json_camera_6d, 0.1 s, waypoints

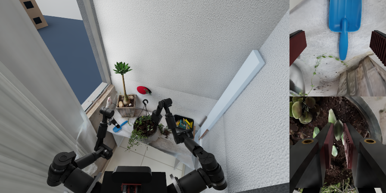R 86 305 1251, -14 67 73, 64 62 -46, 13. L -295 302 1284, 13 53 84, -69 -56 46, 84. Camera 1254, 1 -68 -73
{"right": {"position": [0.086, 0.305, 1.251], "rotation": [0.759, -0.401, 0.512, 0.636, 0.623, -0.456], "gripper": 0.013}, "left": {"position": [-0.295, 0.302, 1.284], "rotation": [-0.712, 0.639, -0.291, -0.690, -0.561, 0.457], "gripper": 0.084}}

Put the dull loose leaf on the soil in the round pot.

{"right": {"position": [0.084, 0.315, 1.260], "rotation": [0.758, -0.402, 0.514, 0.638, 0.620, -0.456], "gripper": 0.014}, "left": {"position": [-0.296, 0.302, 1.284], "rotation": [-0.710, 0.642, -0.289, -0.692, -0.561, 0.454], "gripper": 0.086}}
